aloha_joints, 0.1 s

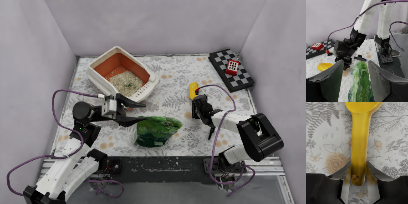R joints 25 82 29 4 16 19, 295 -201 25, 68 2 -73, 3 -100 -1, 25. L joints -25 39 38 21 63 -7, 123 77 363, 1 -99 15, -98 -4 -20, 45. Camera -188 26 957, 51 2 -86, 0 -100 -2
[-0.439, 0.676, 0.655, 0.371, 1.105, -0.120, 0.49, 0.440, 1.434, 0.503, 0.070, 0.274, 0.338, 0.27]

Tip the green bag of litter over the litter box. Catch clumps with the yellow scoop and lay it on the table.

[-0.439, 0.676, 0.655, 0.371, 1.105, -0.120, 0.49, 0.443, 1.436, 0.495, 0.089, 0.291, 0.332, 0.00]
